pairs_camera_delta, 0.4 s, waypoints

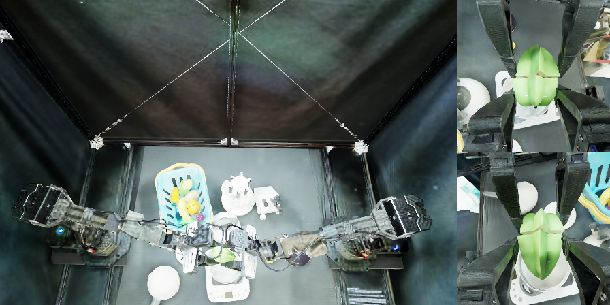R -13 323 972, -81 30 50, 8 -79 60, 45. L -40 325 983, 76 41 50, -2 79 -61, 40. Camera 1249, 2 -44 -90

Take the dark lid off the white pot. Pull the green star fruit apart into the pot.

R: position x=+31 y=-1 z=-4 grip=-17 | L: position x=-30 y=-2 z=+4 rotation rx=+0.0 ry=+0.0 rz=+0.0 grip=-12
